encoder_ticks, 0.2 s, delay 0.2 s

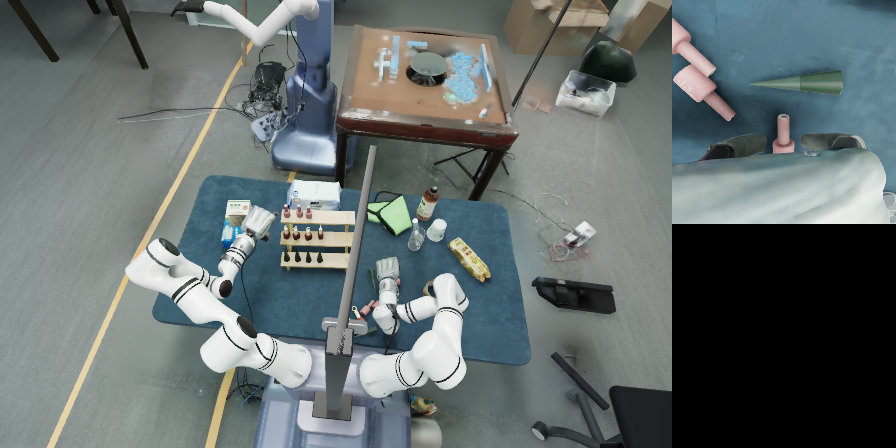R joints 59 -105 14 -100 -11 91 -76, 395 -170 50, 3 -12 -99, 98 19 1, 33, tips -3 98 124, -12 129 143, -19 82 91, -37 86 78, -52 84 64. L joints -48 -47 2 -123 53 73 44, 439 273 277, 38 -7 -92, 92 -9 38, 26, tips -30 93 117, -27 116 153, -7 83 92, 3 93 75, 22 92 73. Camera -185 -1 1327, 54 4 -84, 10 -99 2
2719,857,2207,916,1920,3079,1180,33,-3,98,124,-12,129,143,-19,82,91,-37,86,78,-52,84,64,1498,1517,2074,645,2645,2880,2548,26,-30,93,117,-27,116,153,-7,83,92,3,93,75,22,92,73

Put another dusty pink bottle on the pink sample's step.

2724,836,2199,943,1920,3080,1179,31,-3,98,124,-12,129,143,-19,82,91,-37,86,78,-52,84,64,1802,1521,2139,639,2947,3077,2274,31,-30,93,117,-27,116,153,-7,83,92,3,93,75,22,92,73
